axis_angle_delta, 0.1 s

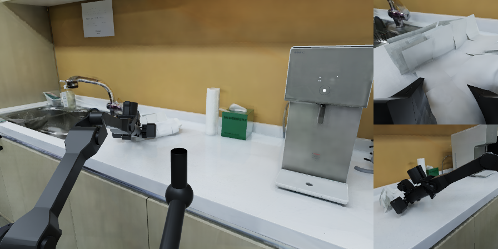R 640 331 19, 77 49 -41, 53 -85 0, 45. Camera -128 -426 381, 81 51 -29, 54 -84 0

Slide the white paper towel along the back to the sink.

position: -0.1 0.6 -1.0; rotation: -0.40 0.84 0.37 1.1; gripper: 4.6
